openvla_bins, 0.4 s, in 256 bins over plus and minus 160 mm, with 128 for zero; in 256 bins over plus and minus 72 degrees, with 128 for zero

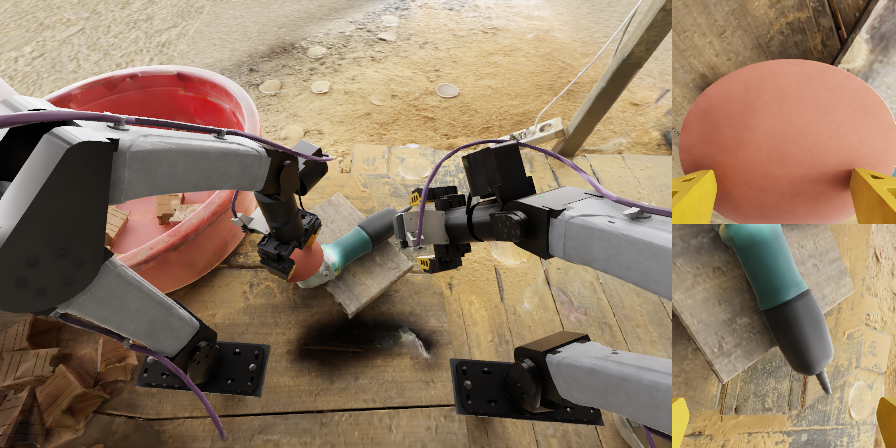R 153 13 570, -45 11 88, -12 -99 6, 91. L -76 64 602, 9 62 78, 47 -72 51, 65. Camera 751, -4 -57 -82

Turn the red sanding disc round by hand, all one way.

128 128 128 128 128 128 254 128 128 128 134 173 187 178
